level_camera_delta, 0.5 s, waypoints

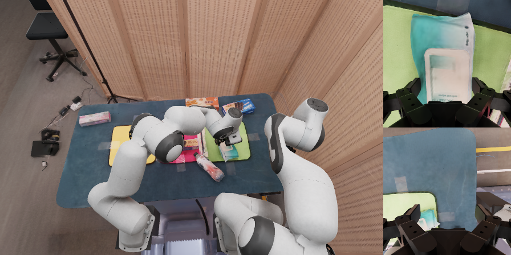R 418 874 405, 0 100 -1, 0 -1 -100, 85. L 210 1138 556, 0 100 0, -96 0 -29, 80. Camera 1183, 0 86 50, 100 0 0

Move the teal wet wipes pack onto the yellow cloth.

L498500498499500500447
